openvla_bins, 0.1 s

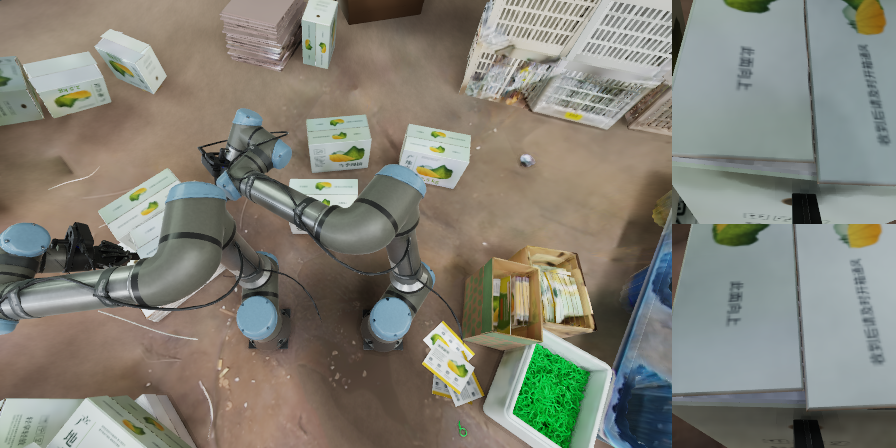R -385 -69 1023, -46 75 47, -64 -65 41, 0. L -607 98 936, 59 6 81, 64 59 -50, 0. Camera 1151, 0 -46 -89

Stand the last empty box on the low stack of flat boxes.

125 129 129 128 127 128 0 126 130 128 129 127 127 1
